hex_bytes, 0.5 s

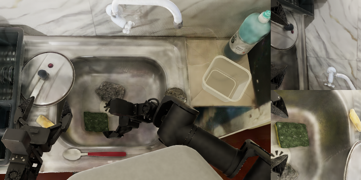R -81 940 188, -70 71 4, 6 0 100, 88. L -222 723 214, 11 30 95, 99 0 -11, 92. Camera 992, 4 95 31, 100 -4 0

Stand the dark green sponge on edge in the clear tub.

7F47EC84180282680F0DA800800800800800800000
